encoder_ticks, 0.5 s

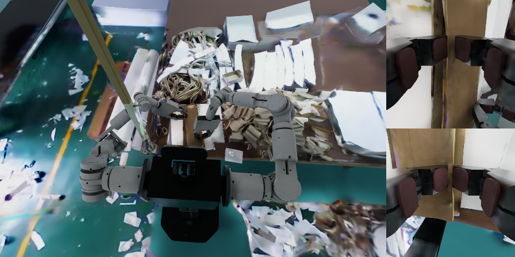R joints 7 89 139 68 -56 51 39, 436 -58 44, -3 15 -99, 17 -97 -15, 13. L joints -128 -75 137 -94 -53 73 -62, 611 72 40, 18 -59 -79, 11 -78 61, 15. Camera -199 -45 1393, 46 3 -88, 6 -100 0
2133,3058,3631,2820,1412,2623,2493,13,591,1192,3610,977,1445,2882,1341,15

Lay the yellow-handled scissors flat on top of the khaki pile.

2146,3059,3639,2812,1418,2645,2490,28,588,1202,3605,968,1436,2889,1340,37
